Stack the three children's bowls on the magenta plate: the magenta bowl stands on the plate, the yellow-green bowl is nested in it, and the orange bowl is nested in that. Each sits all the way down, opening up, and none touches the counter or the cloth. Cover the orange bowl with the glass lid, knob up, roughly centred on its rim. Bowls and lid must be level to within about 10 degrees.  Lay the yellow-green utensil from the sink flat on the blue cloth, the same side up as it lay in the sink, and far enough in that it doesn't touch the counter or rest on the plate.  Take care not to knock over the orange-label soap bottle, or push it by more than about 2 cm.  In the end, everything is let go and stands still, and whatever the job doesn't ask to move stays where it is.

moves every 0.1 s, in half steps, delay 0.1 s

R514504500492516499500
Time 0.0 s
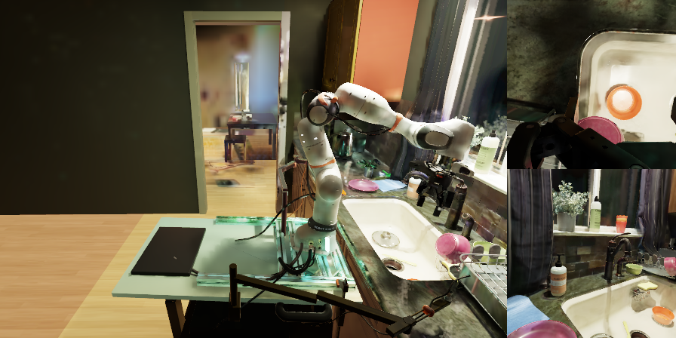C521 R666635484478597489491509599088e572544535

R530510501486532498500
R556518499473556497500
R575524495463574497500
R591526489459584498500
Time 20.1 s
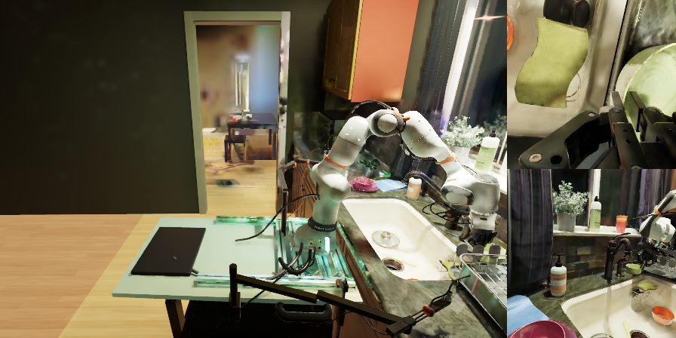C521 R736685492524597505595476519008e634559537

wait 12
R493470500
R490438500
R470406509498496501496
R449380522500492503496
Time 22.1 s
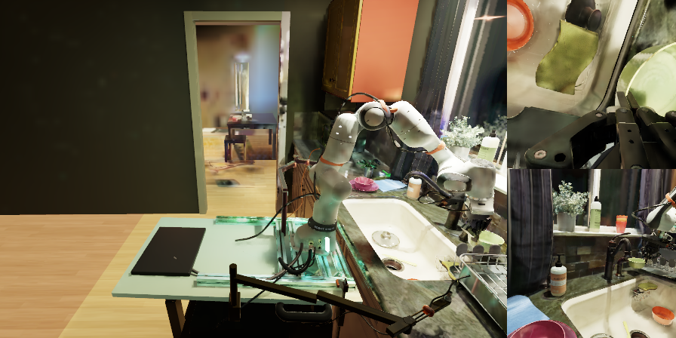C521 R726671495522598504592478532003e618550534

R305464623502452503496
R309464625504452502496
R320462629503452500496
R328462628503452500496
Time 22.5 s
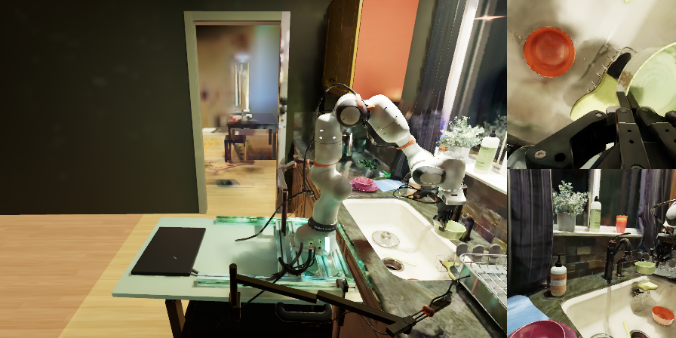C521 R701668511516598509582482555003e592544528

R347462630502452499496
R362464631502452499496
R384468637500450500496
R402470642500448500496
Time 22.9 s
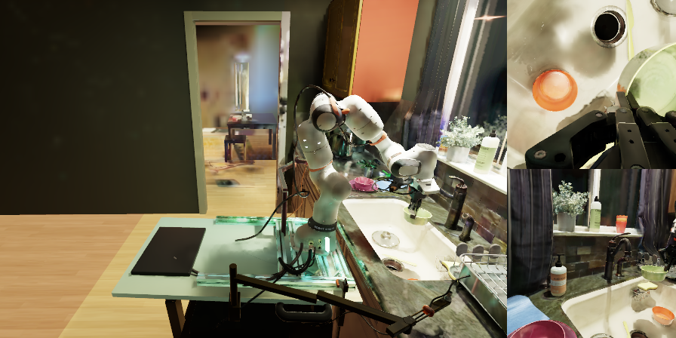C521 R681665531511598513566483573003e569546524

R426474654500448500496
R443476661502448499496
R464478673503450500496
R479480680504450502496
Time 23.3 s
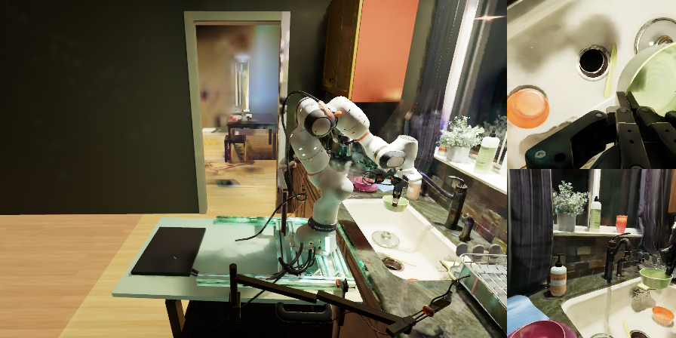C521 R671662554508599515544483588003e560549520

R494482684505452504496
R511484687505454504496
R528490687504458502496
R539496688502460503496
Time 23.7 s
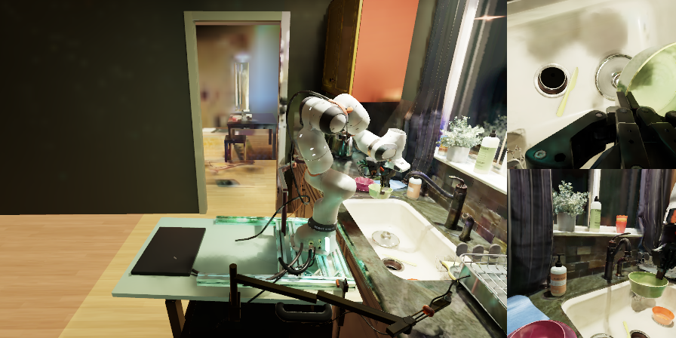C521 R668659581504598520521480596003e568547519

R548504690500462503496
R555510690500464503496
R561514692501466502496
R567518693501468502496
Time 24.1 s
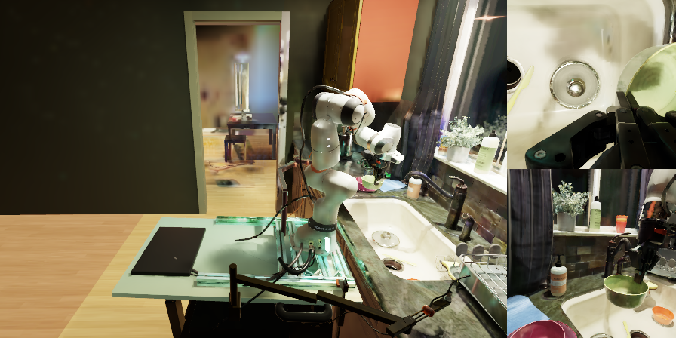C521 R672658609500598522501478598003e585543531

R571520692501470502496
R574520693503472500496
R573520691503474500496
R571518688501474502496
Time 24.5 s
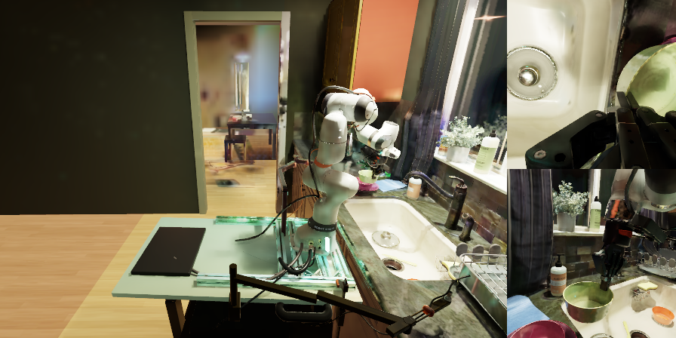C521 R680661636497597523485476596003e600545550

R559514657500478503496
R548510628500482503496
R534504582500488503496
R520496545500494503496
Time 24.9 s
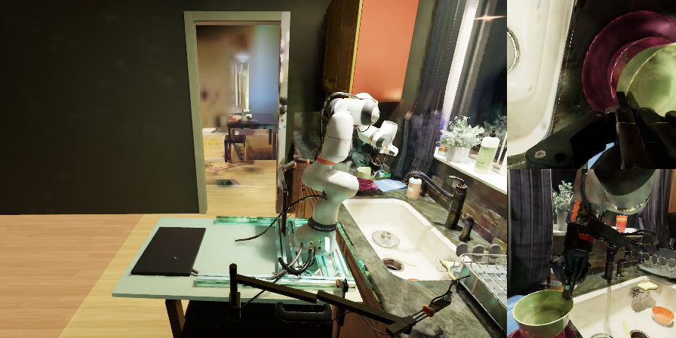C521 R687664657495597524475476594003e611552565

R511490522
R503486510
R500484507
R499486506
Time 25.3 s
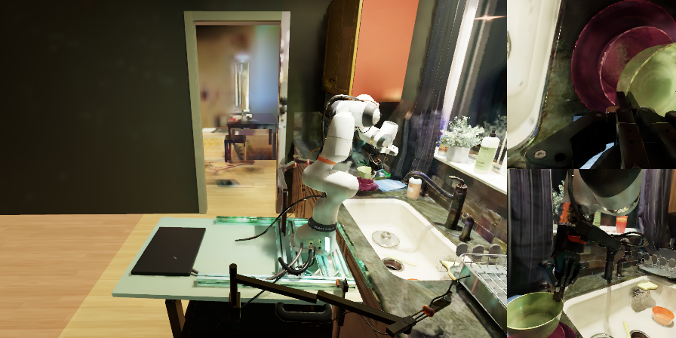C521 R689665661494597524473475593003e614554569

R501490504
R501494502
hold
hold
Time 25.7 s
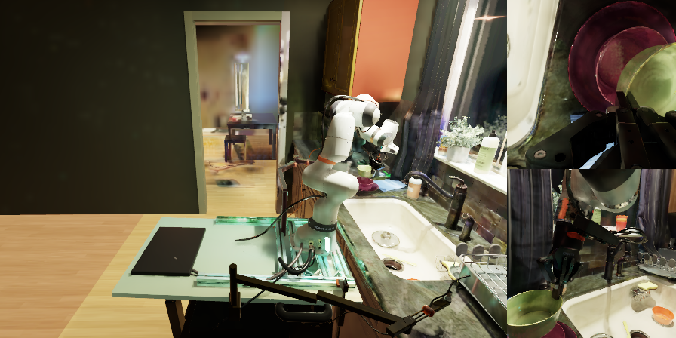C521 R689663662493597524473475593003e614554569

hold
hold
R490532500
R482560498499500498496
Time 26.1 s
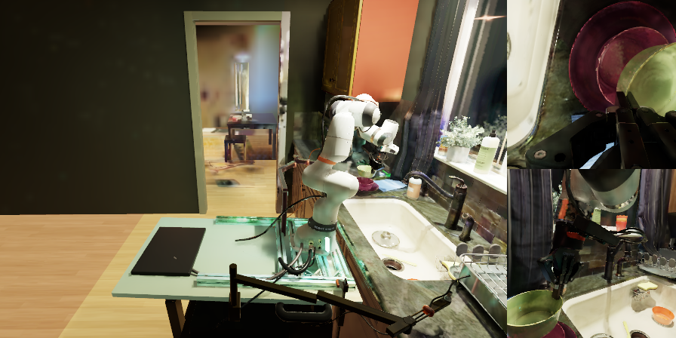C521 R689664661493597523473475593003e614555569

R486580498
R490590497
R496578498
R499560498
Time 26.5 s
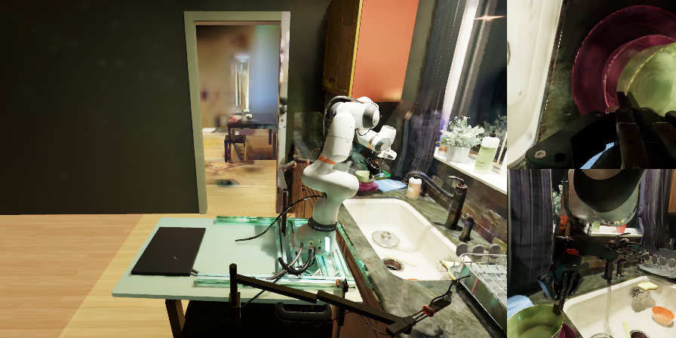C521 R687674661492597522474477594003e616557572

R497532500
R496512501
R496500501
R496496501
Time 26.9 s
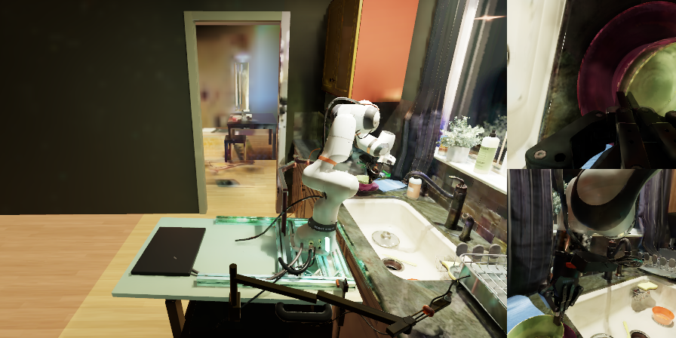C521 R687680661492597521474478594003e618559575

R496496501504500495521
R493496497503500498521
R494496495502500499520
R496494491500500500511
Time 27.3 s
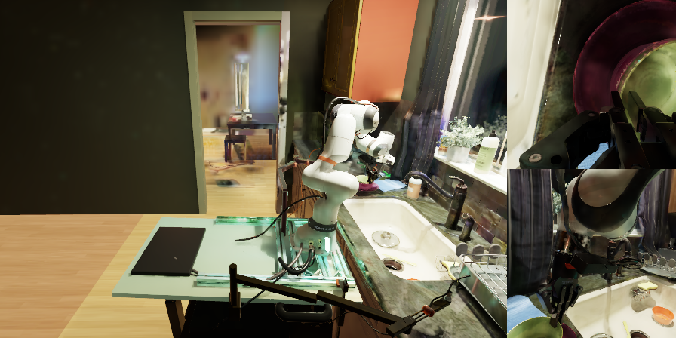C521 R687680662494597523473477593018e617559575

R499494491
R499496496
hold
hold
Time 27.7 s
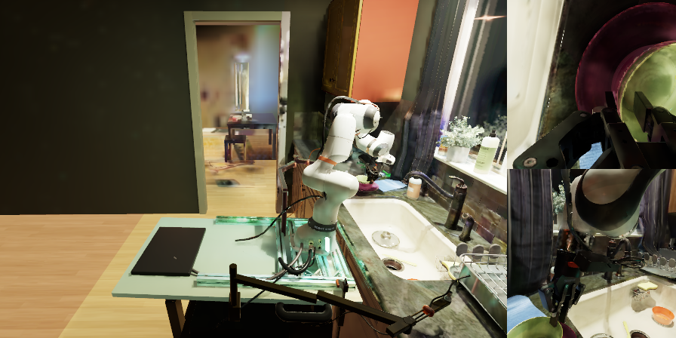C521 R687679661494597523474476593024e617558574

hold
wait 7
R504470495
R503436490
R490416455
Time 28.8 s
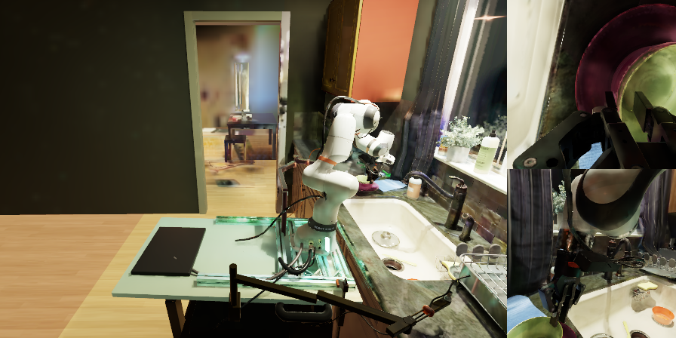C521 R687679661494597523473476593024e616557573

R477406420496504501500
R456422367493506500500
R435442327491508501500
R418458303490510503500
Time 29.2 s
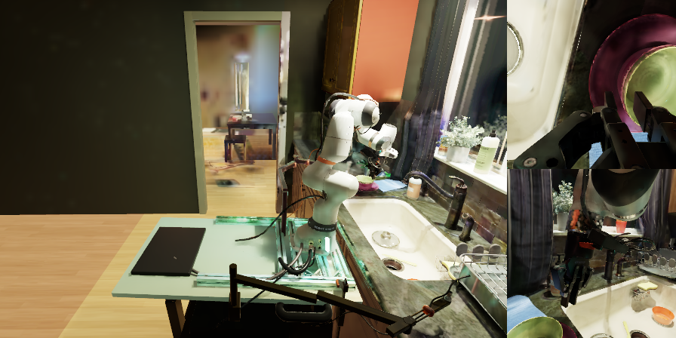C521 R686668652494598521472478594024e611552564

R411464293488510501500
R414474294488510501500
R419480297490510500500
R433494300490510500500
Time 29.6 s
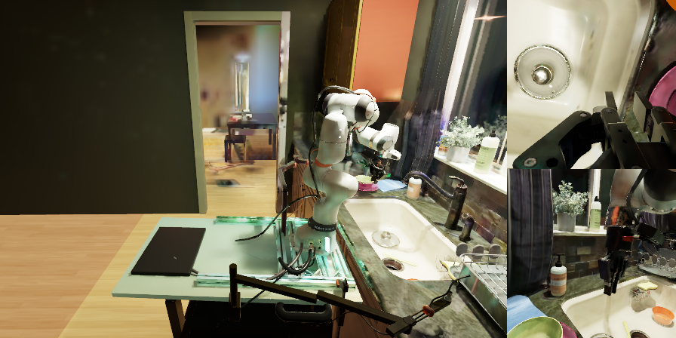C521 R677664623495599514475485596024e598544547

R442506303490510500500
R457522307489510498500
R467534310487510499500
R482548314487508499500
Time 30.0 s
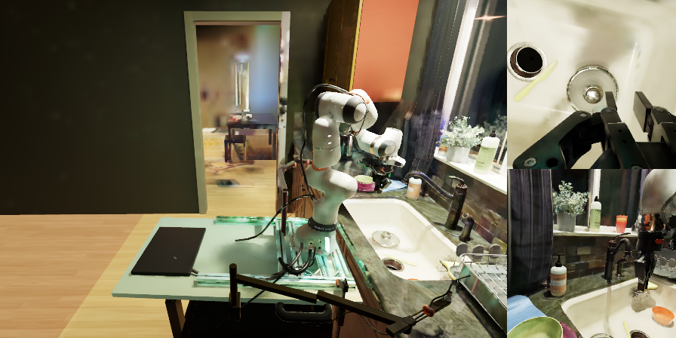C521 R670666593496600507480492598024e586543533

R493558318486508498500
R504566320488508497500
R509572324487508495500
R518582332487508495500
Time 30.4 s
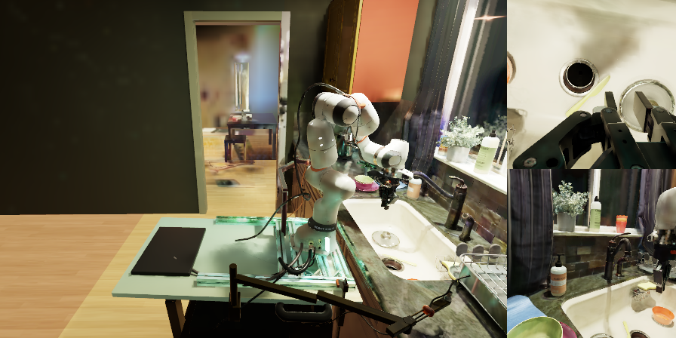C521 R669676564495600497484502599024e582543529

R523592340487508495500
R536608354485508496500
R544624365482508496500
R555644382480508497506
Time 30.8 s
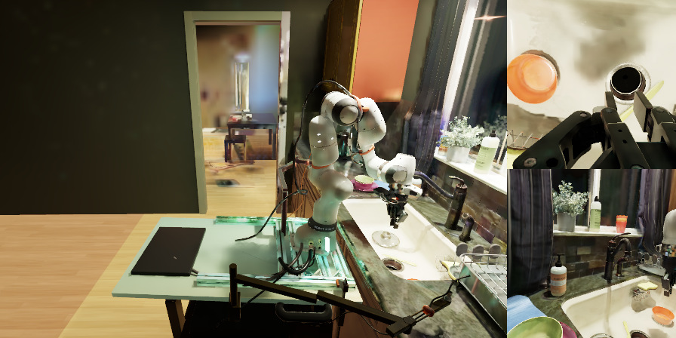C521 R672688540498599489489510599024e590543532

R566660393479512498506
R579672404477514499507
R587680408476514497500
R582660422478510496500
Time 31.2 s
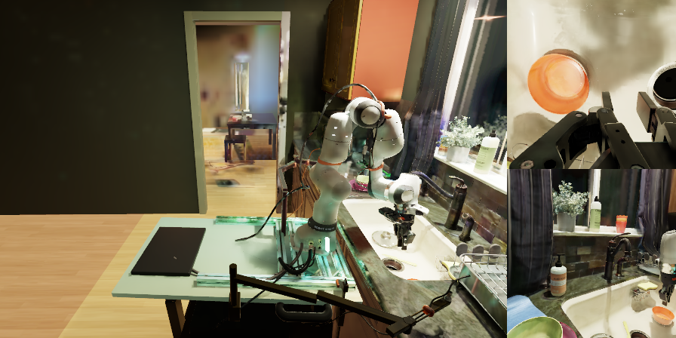C521 R678708525499598480494519598032e616549538

R572636436480508497500
R557588459485504496500
R544546476489502495500
R534516486494502495500
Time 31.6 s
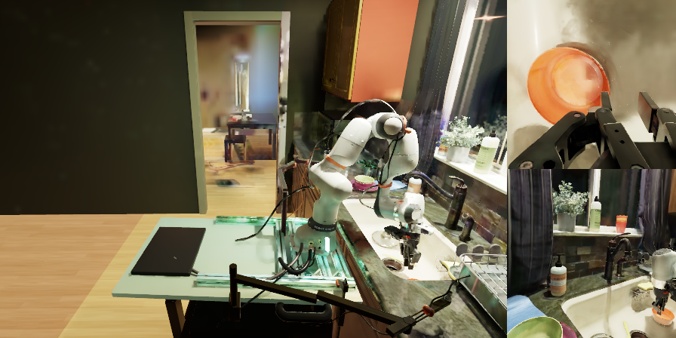C521 R684727517498596473497527596033e639563545

R526498489497502495500
R522492489498502494500
R517492490
R513494493
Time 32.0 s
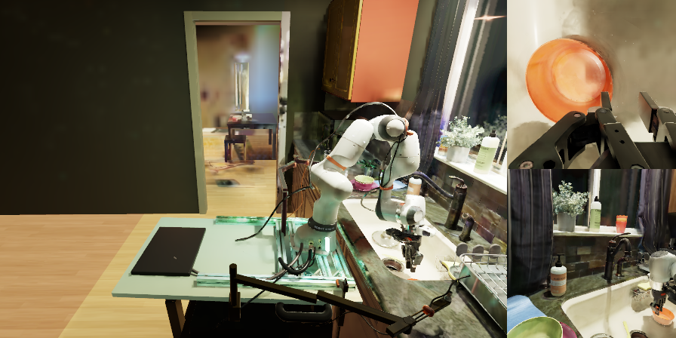C521 R687729516499596471497529596033e642566546

R506498498
hold
hold
hold
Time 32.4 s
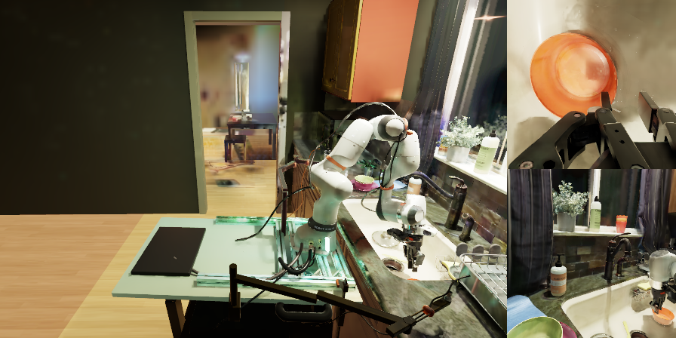C521 R688728515500596471498529596033e642566547

hold
hold
R498524494
R496546488
R497562485
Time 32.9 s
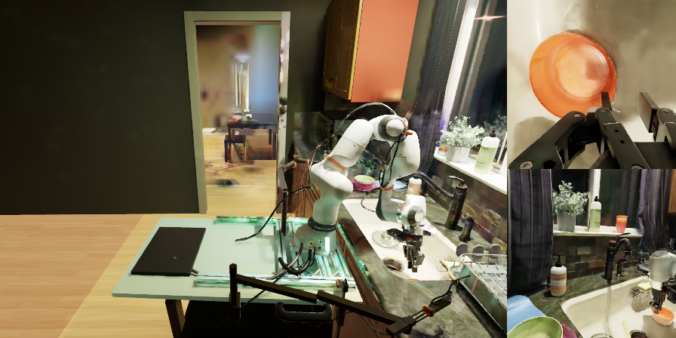C521 R688729515500596471498529596033e643567547

R499568481
R503566480
R507560483
R508540487
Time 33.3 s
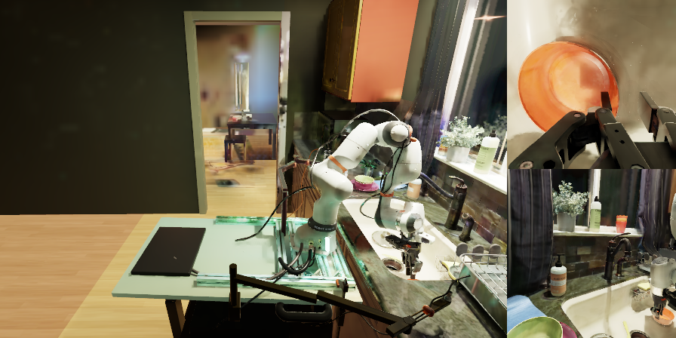C521 R686737513500596471498529596033e649574549

R509524491
R508510494
R508504497
R506502498500502497467
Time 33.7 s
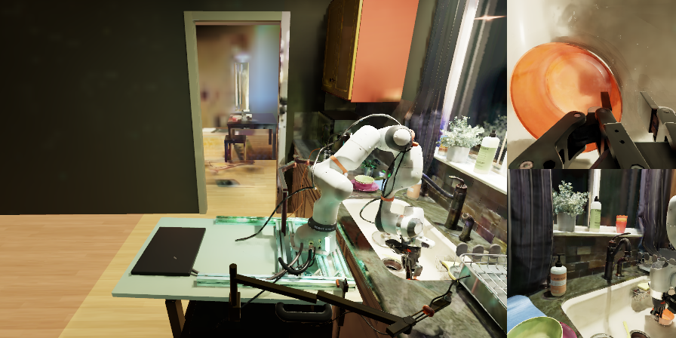C521 R687741512500596471497529596033e652579550

R504502499500502497467
R502502499500502500470
R500504500500500500479
R500502500500500500488
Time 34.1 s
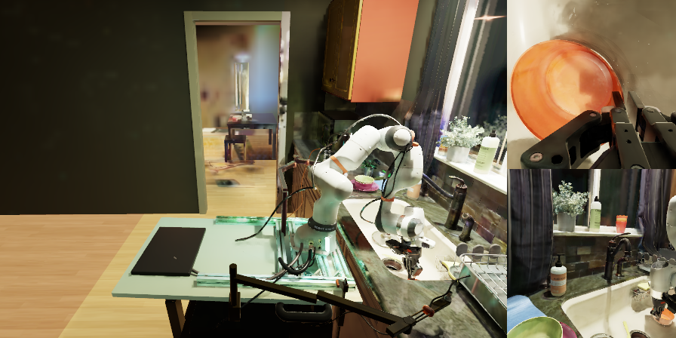C521 R687741511501596471498529596008e652579550

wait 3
R499468506
R500436510
R491394529501492502496
R475358545502482506496
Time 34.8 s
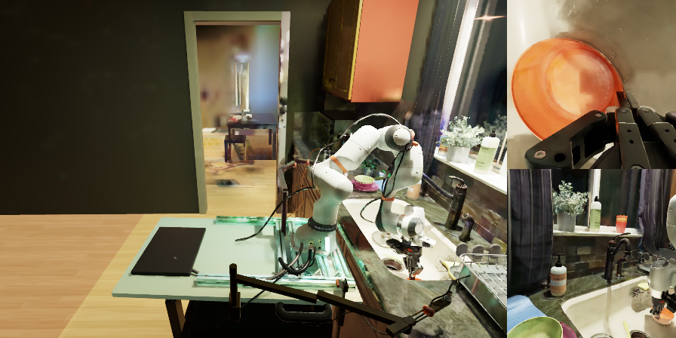C521 R689739512501596471498529596004e650576550

R442342581507456510496
R414338611512434513496
R398344632514422517496
R392352641514416517496
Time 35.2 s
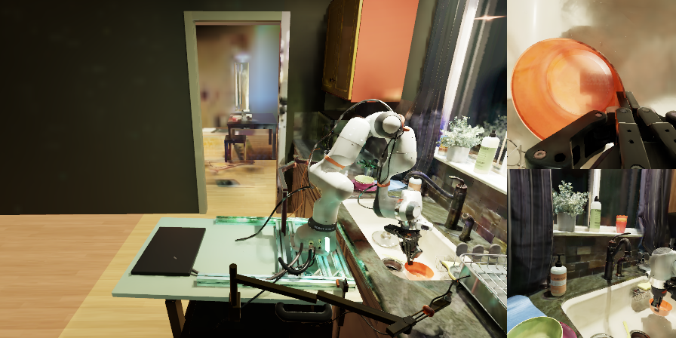C521 R686722523504597474477526594004e635561547

R405358649512416513496
R418362650513418511496
R434370655510422507496
R447378659508426504496
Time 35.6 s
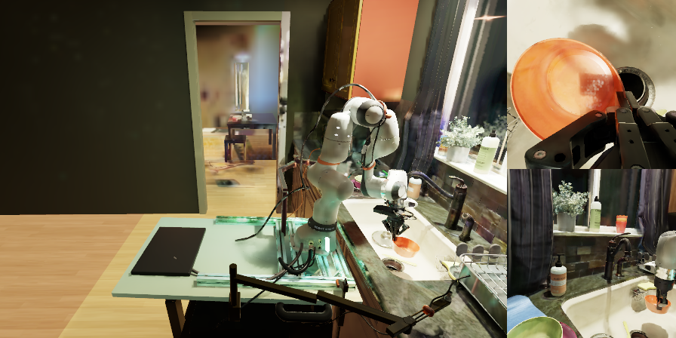C521 R676705547507598483440517578004e611547541

R453384661505428504496
R459388660505430504496
R463392657505430504496
R470392657505430504496
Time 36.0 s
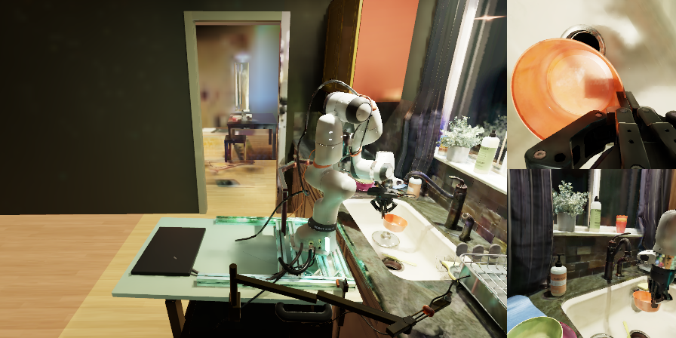C521 R671689574510599490416514552004e594543537

R478398658504428502496
R485404661504428502496
R490416665503426500496
R494424667502426499496
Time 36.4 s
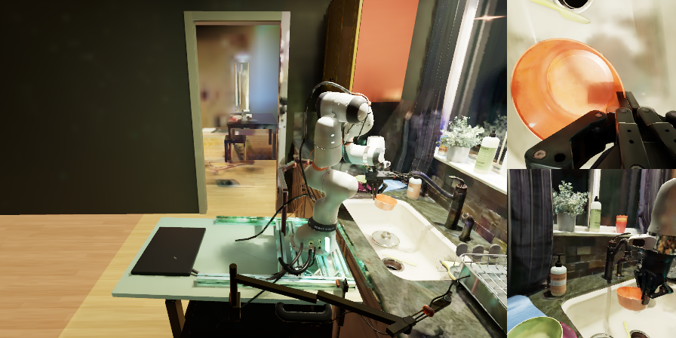C521 R668675600513599499403513519004e589543536

R500438672500424497496
R507452677499422496496
R515466682498418494496
R521474687497416492496
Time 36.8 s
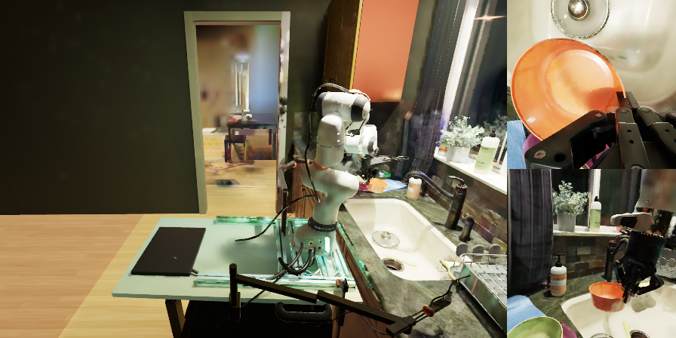C521 R667665626516598507403517482004e592543542

R525480689497418492496
R526482691499420491496
R524486660500432493496
R522490630500444493496
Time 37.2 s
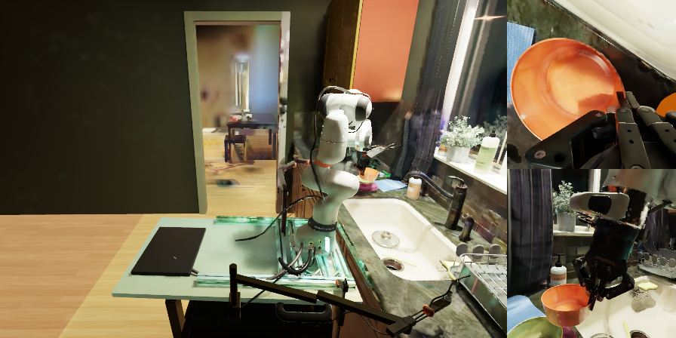C521 R669661653517597514419522445004e599546555

R518492580499464496496
R511492543499480498496
R505492521498490501496
R501490509500492503496
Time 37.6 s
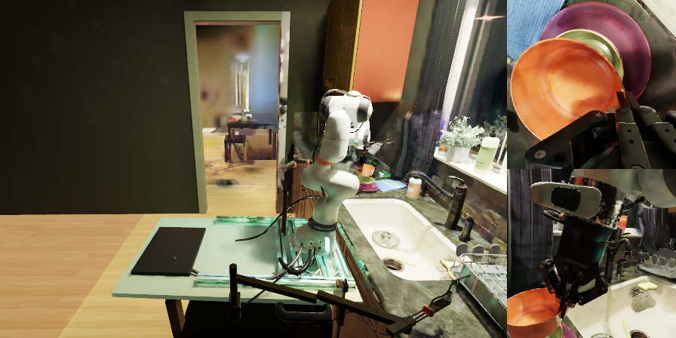C521 R672662666518597517431524432004e603549564

R498488504500494503496
R497488502
R497490500
R497494500
